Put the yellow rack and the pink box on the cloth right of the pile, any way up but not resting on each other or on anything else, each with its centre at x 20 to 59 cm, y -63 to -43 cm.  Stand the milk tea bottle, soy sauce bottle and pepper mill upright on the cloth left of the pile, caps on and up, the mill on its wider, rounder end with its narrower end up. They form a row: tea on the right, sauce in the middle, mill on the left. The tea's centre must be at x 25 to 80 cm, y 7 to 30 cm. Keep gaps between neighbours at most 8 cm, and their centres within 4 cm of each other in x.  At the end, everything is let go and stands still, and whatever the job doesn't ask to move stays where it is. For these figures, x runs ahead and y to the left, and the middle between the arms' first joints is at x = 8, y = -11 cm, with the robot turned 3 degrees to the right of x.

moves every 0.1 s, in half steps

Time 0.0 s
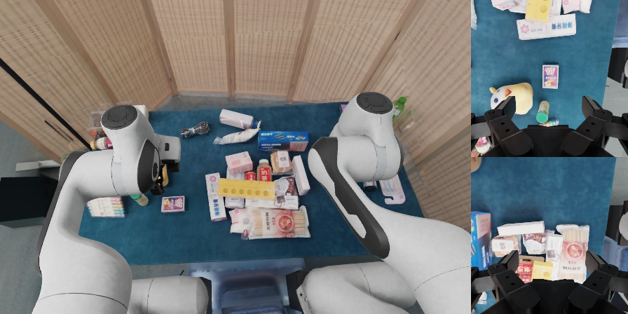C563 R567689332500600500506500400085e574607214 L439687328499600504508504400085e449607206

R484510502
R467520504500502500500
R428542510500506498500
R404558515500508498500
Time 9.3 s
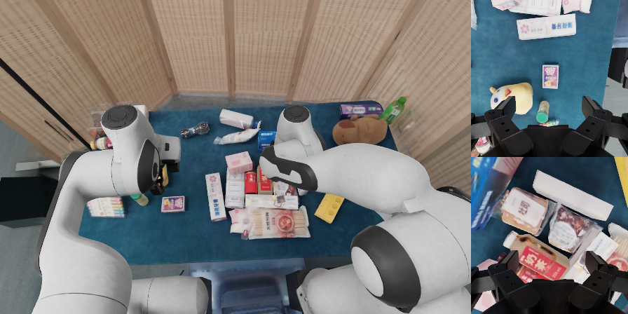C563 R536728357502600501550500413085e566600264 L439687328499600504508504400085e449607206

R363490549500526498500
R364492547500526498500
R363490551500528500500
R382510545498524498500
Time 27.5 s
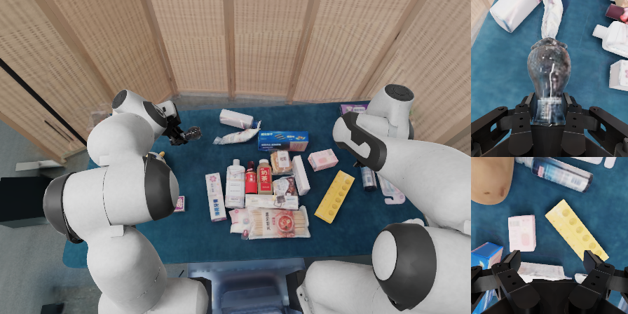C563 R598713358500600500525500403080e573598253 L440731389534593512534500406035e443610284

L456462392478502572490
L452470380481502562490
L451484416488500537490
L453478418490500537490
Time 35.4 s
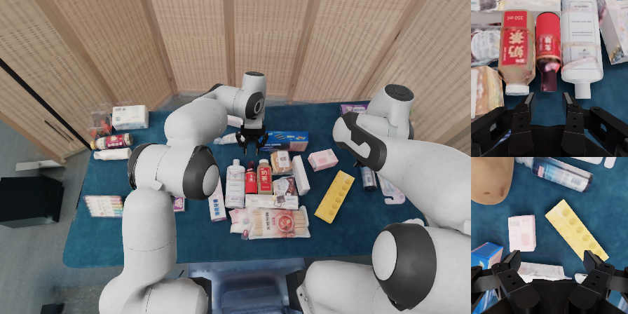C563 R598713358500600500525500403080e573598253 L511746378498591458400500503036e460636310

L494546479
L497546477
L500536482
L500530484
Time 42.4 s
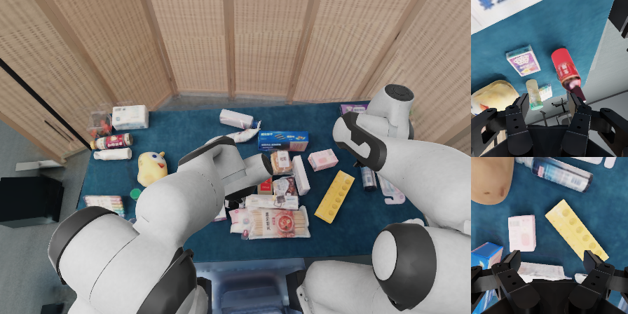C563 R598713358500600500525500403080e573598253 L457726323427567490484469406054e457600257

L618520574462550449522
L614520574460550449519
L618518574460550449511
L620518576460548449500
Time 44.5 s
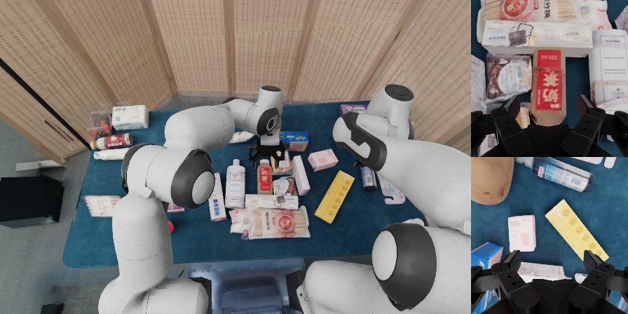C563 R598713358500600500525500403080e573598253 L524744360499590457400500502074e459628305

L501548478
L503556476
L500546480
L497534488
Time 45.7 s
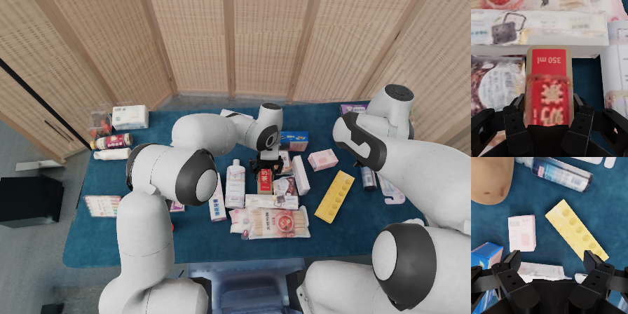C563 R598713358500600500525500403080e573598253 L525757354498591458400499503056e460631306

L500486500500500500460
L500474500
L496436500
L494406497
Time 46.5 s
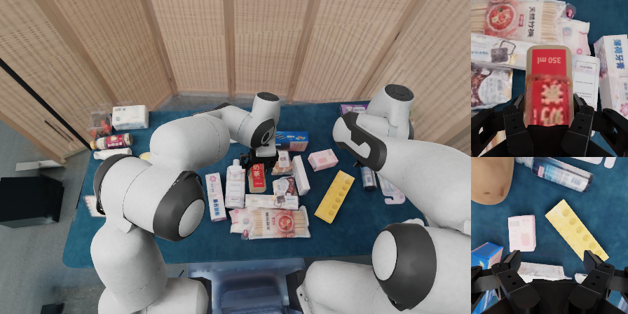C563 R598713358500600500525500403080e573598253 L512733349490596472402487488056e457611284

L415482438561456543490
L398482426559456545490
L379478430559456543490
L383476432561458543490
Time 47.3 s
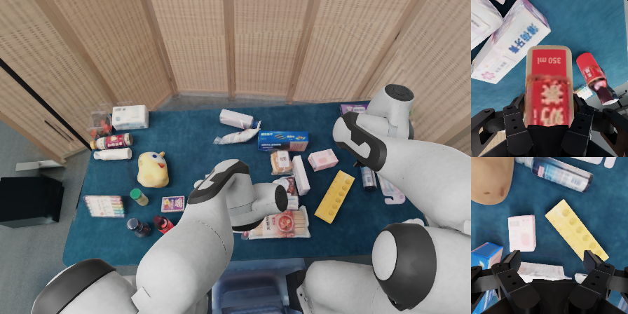C563 R598713358500600500525500403080e573598253 L467724319430568523453480414056e458600237

L417494448559458545490
L436506462557458545490
L449550470533474526490
L447584470511490509490e496516653
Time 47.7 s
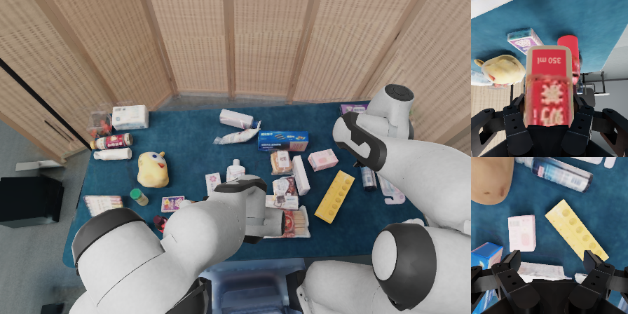C563 R598713358500600500525500403080e573598253 L453730309412542520477499403056e462601255

L460586479
L484562496
L507544511
L503534508
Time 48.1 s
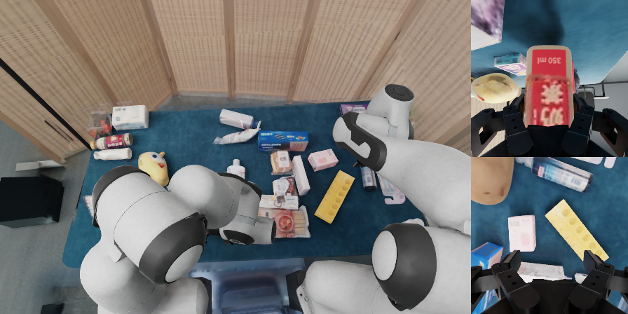C563 R598713358500600500525500403080e573598253 L449744307412543520477499403056e460606276

L498522504
L502516504
L502512504
L502510504
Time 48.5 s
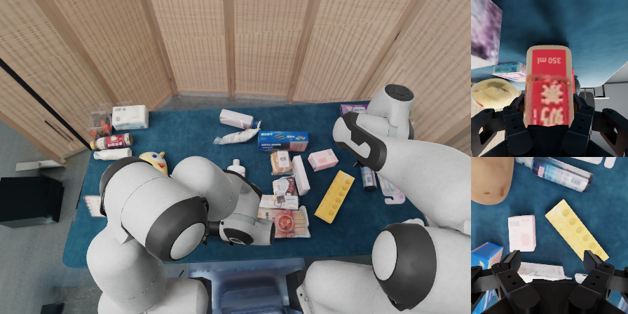C563 R598713358500600500525500403080e573598253 L449748307412543521477499403056e460610282

L502504504
hold
hold
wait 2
L502506502
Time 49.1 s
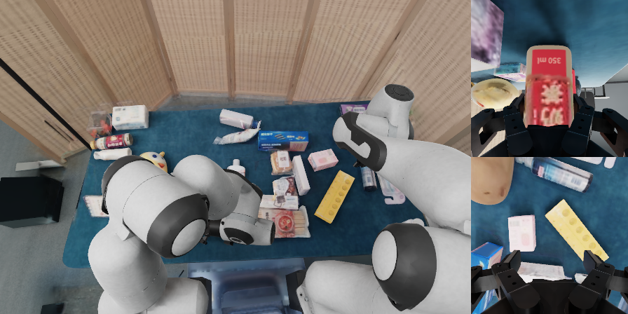C563 R598713358500600500525500403080e573598253 L449748308412542521476499403056e460610283

L500512500
L500514500
L500500500500500500490
hold
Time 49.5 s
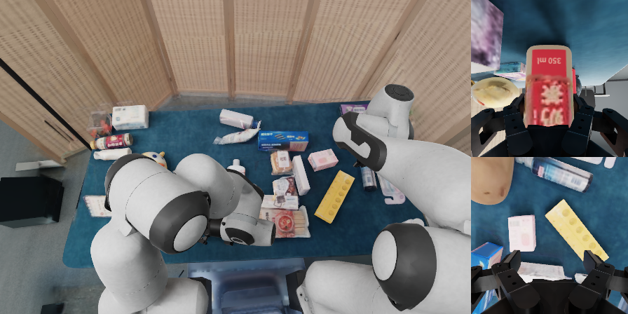C563 R598713358500600500525500403080e573598253 L449748308411540522476500403056e460611285

hold
hold
hold
L498498498500500500526
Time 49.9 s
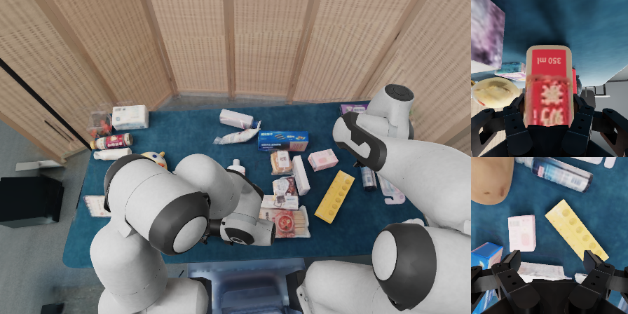C563 R598713358500600500525500403080e573598253 L449748308411541522476500403056e460611284

L498498498500500502526
L498498498500500502526
L502498500500500500519
L502500500500500500511
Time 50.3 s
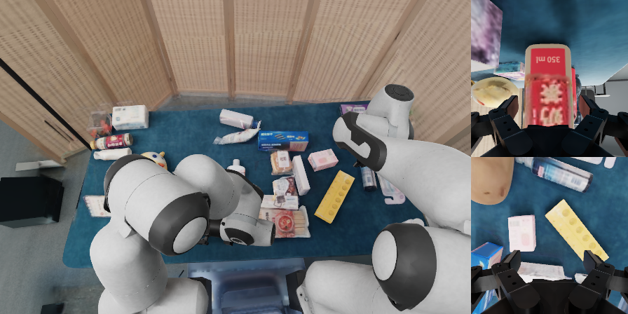C563 R598713358500600500525500403080e573598253 L449748308411541522476500403080e460611284

hold
hold
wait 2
L514494498
L529488493
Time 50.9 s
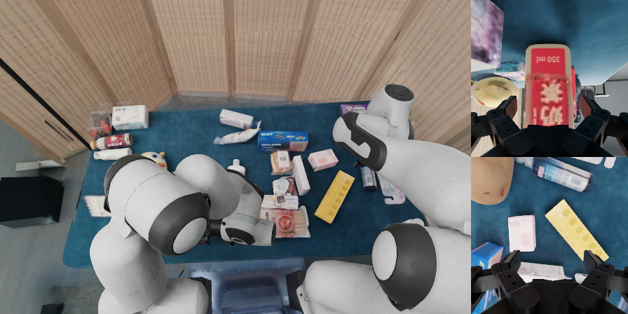C563 R598713358500600500525500403080e573598253 L450747307411541521476499403082e461610283

L558460501500496498500
L573438511500492498500
L552412554501462490500
L523406583502434482500
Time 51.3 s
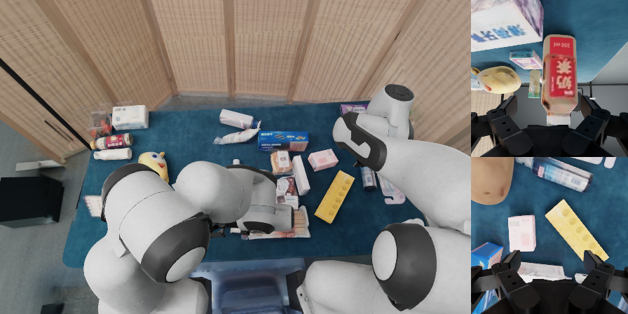C563 R598713358500600500525500403080e573598253 L462734313411545506494502400082e461607276

L498410604499428478500
L501416597498440482500
L514444552499462490500
L514460534499474494500
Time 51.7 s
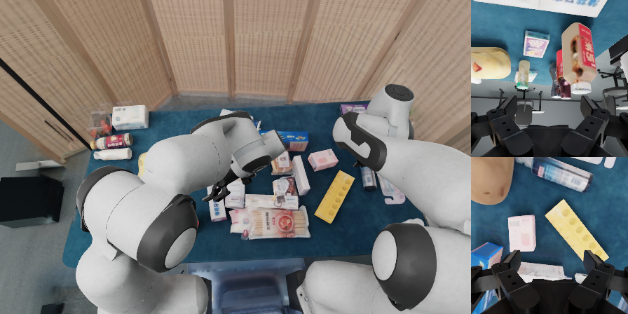C563 R598713358500600500525500403080e573598253 L462718330421555472533500406082e455606277

L500488514500490498500
hold
hold
hold
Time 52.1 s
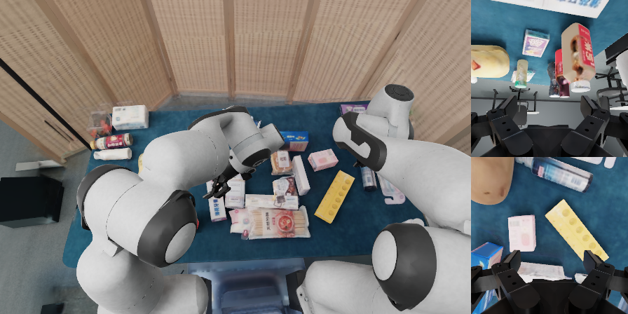C563 R598713358500600500525500403080e573598253 L463718331422556470536500407082e455607278

hold
hold
hold
hold
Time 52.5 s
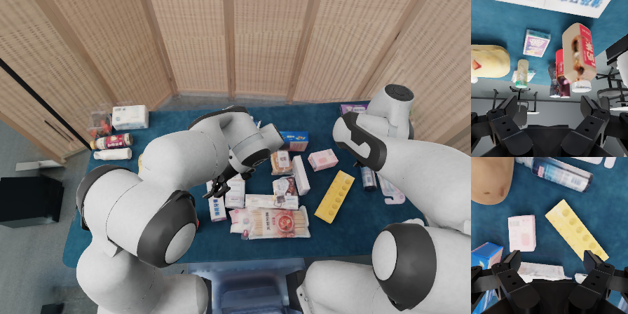C563 R598713358500600500525500403080e573598253 L462718331422556470536500407082e455607278

hold
hold
hold
hold
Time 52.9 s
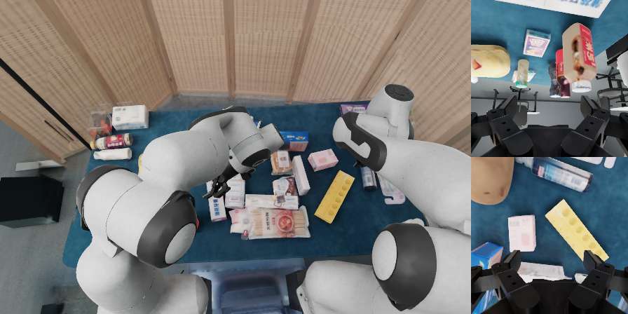C563 R598713358500600500525500403080e573598253 L462718331422556470536500407082e455607278

hold
hold
hold
hold
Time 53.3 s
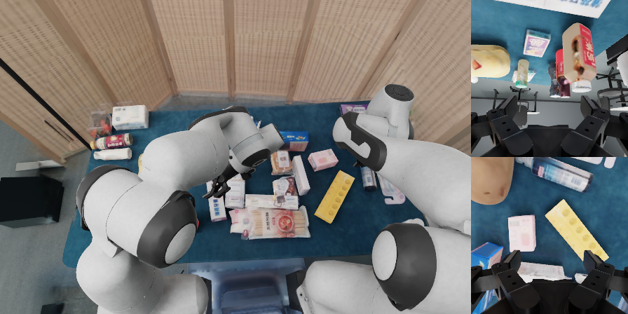C563 R598713358500600500525500403080e573598253 L462718331422556470536500407082e455607278

done
